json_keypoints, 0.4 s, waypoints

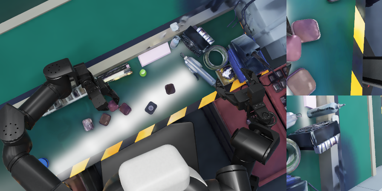R 377 -337 208, 78 22 -58, 27 -96 0, 92. L 303 135 49, -48 -30 -82, -44 90 -6, 39. Camera 263 4 1422, 5 -1 -100, -11 -99 0
{"right": {"points": [283.6, -363.1, 278.2, 362.4, -283.1, 207.9, 392.5, -391.4, 208.2]}, "left": {"points": [360.8, 170.5, 147.4, 289.8, 161.4, 46.6, 315.6, 108.6, 50.4]}}

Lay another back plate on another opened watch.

{"left": {"points": [329.3, 234.8, 146.8, 260.0, 239.5, 46.2, 272.0, 195.1, 46.4]}}
